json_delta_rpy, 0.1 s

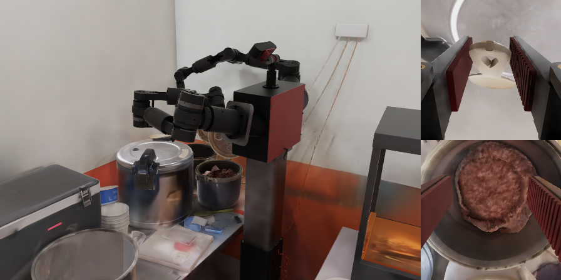R 620 -292 299, -3 -14 -99, -40 -90 14, 61. L 409 58 417, 69 -2 -73, -11 99 -13, 31. Camera -763 1386 1045, 55 -76 -34, -81 -59 0

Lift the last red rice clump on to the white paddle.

{"right": {"grip": 0.73}, "left": {"position": {"x": 0.7, "y": 2.5, "z": -3.0}, "grip": 0.00}}
